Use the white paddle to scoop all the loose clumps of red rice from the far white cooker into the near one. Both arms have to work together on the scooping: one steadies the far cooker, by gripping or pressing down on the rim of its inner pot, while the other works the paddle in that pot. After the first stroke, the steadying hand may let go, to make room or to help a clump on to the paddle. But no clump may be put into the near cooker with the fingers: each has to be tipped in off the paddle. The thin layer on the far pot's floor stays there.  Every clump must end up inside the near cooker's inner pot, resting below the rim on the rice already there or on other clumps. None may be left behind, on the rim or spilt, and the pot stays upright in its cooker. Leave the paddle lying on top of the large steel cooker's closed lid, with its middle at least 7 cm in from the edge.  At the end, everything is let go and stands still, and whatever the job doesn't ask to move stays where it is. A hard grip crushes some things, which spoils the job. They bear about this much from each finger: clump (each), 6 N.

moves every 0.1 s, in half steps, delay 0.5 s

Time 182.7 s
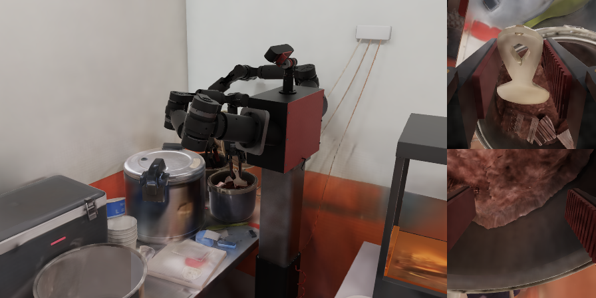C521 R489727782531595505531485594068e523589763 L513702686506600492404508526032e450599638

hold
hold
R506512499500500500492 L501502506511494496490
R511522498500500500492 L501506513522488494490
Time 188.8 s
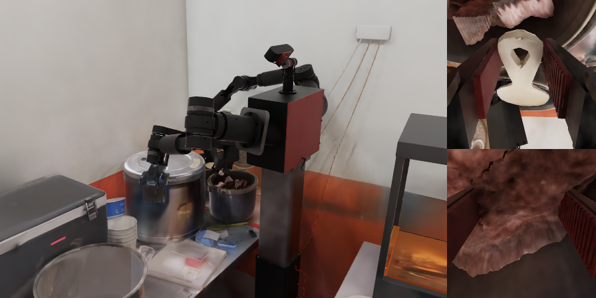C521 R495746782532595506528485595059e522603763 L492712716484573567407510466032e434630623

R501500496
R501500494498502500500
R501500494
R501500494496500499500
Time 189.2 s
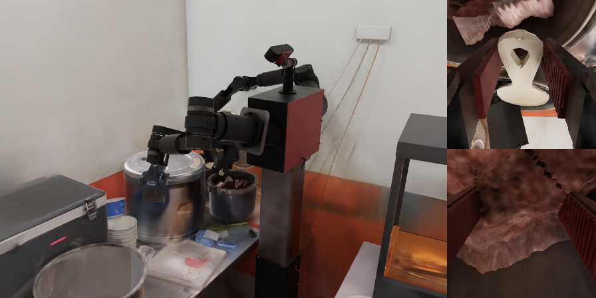C521 R495746779532595503528487595059e522604763 L492712716484573567407510466032e434630623

R501500496
R501500496
R501498496498502500500
R501498496
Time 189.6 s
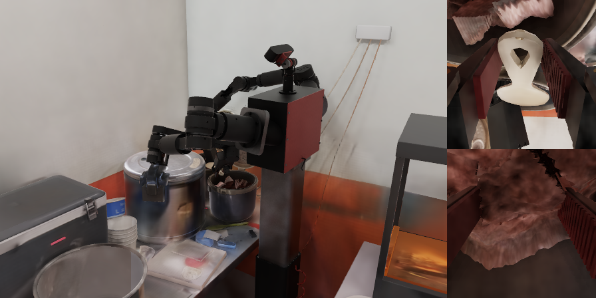C521 R495746778533595501528489595059e522604763 L492712716484573567407510466032e434630623

R499500496496500499500
R501500494
hold
hold
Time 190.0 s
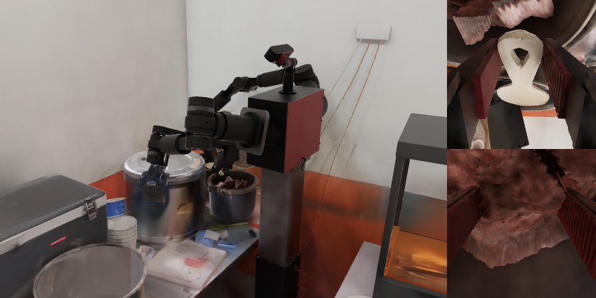C521 R495746777533594500528490595059e522605763 L492712716484573567407510466032e434630623

hold
hold
R498502502500506500505
R496502501500510502505
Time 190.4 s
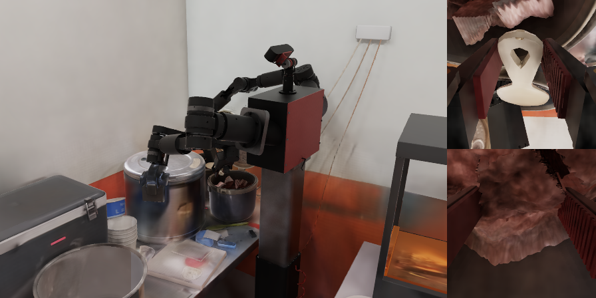C521 R495746776533594498528492596059e522605764 L492712716484573567407510466032e434630623

R495502503500510502500
R495502503500510502500
R495502503499510504500
R496500501500508502500
R498500502500508502500
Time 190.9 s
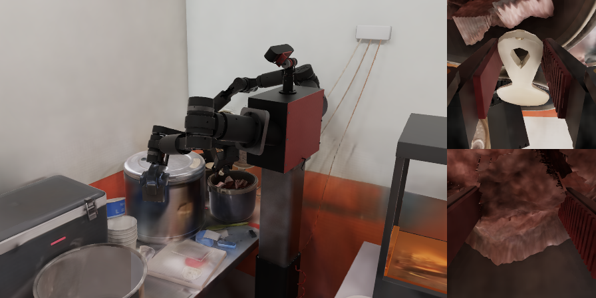C521 R495746776533594497531493595060e523605764 L492712716484573567407510466032e434630623

R493502503501510504500
R496502499500510502500
R497500504500508502500
R493500503499510504500
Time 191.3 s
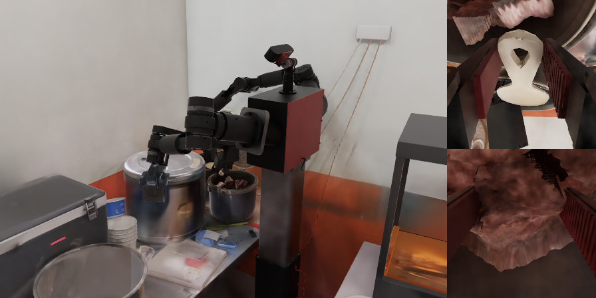C521 R494747777531595494538493592061e523605766 L492712716484573567407510466032e434630623

R495502503500510502500
hold
hold
hold
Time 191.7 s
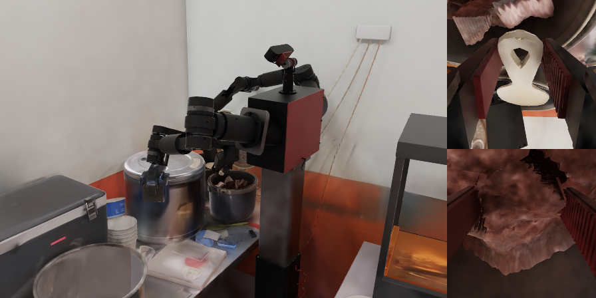C521 R493747777529595492544494590061e524605767 L492712716484573567407510466032e434630623

hold
hold
R500500500500500500489
R500500500500500500489
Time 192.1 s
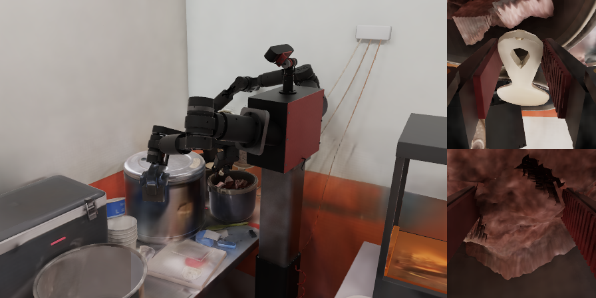C521 R492747777527596490548495587061e525605768 L492712716484573567407510466032e434630623

R500500500500500500491
hold
hold
hold
R498488500
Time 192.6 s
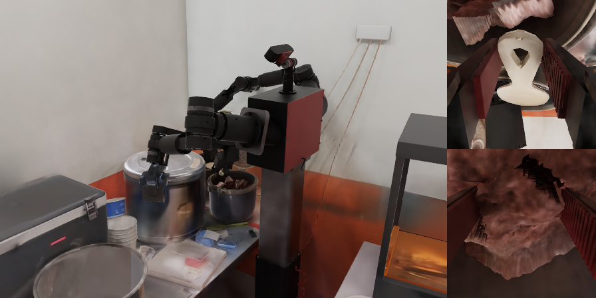C521 R492747777527596490548495587055e525605768 L492712716484573567407510466032e434630623

R500476500
R500480500
R498490502
hold
hold
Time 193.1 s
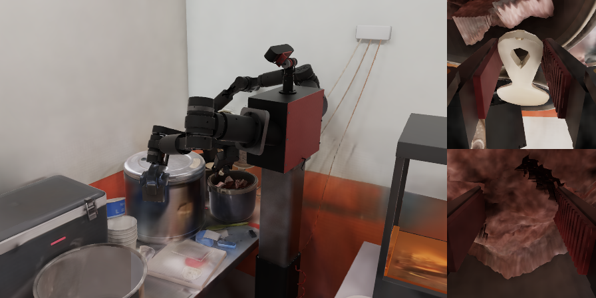C521 R492747777527596490548495587049e525605768 L492712716484573567407510466032e434630623

hold
R500488500
R498476500
R496470501500502500500
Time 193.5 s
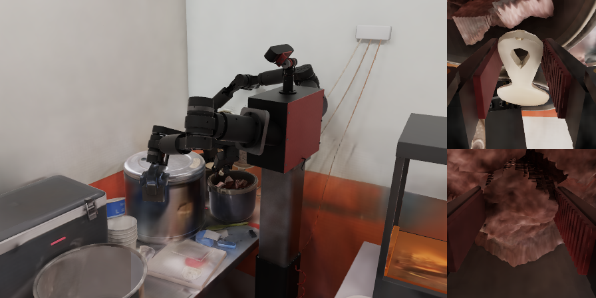C521 R492744776527596489549496587049e525601769 L492712716484573567407510466032e434630623

R496470501
R498470502
R498470502500502502500
R495470503500504502500
R493470503500506500500
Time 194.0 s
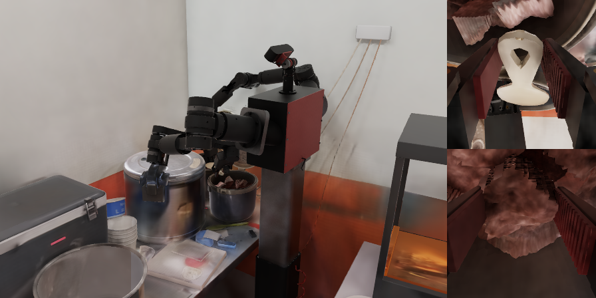C521 R491741776527596489549496587049e525599769 L492712716484573567407510466032e434630623

R492470500500508500500
R494472501500508500500
R493472503500508500500
R491470502500508500500
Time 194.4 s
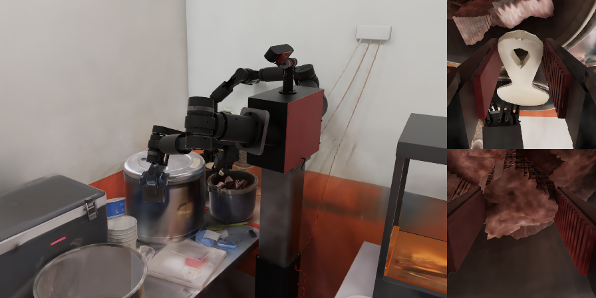C521 R491735776526596489551496586049e525594770 L492712716484573567407510466032e434630623

R494476501
R492476498500506500500
R489476494500508500500
R487474493500508500500
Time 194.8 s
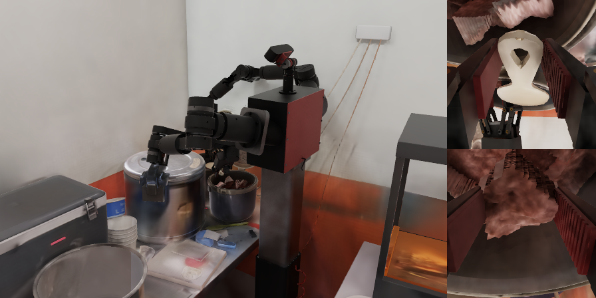C521 R490729777526596488555496583049e526590771 L492712716484573567407510466032e434630623

R487474493502508500500
R487474493500508500500
R487474493500506500500
R489480496500506500500
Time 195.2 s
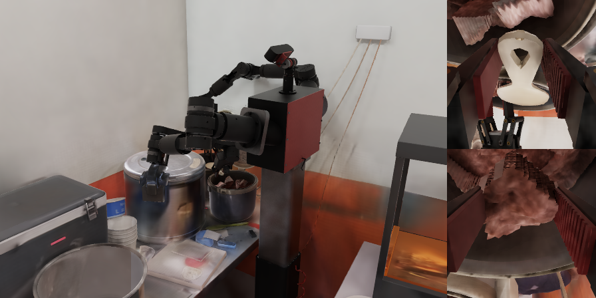C521 R488724776526596486559496580049e527587771 L492712716484573567407510466032e434630623

R488482491500504502500
R486482487500504502500 Le501510496
R485480485500506500500 Le501510496
R483480484
